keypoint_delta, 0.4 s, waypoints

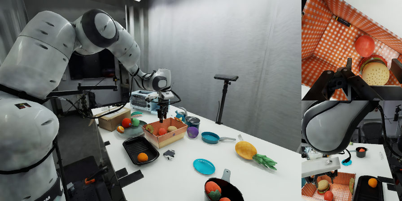R 77 355 791, -2 100 3, 45 -2 89, 67. Camera 486, -1 26 97, 100 3 0

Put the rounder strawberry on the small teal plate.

R490588502492501503516498500
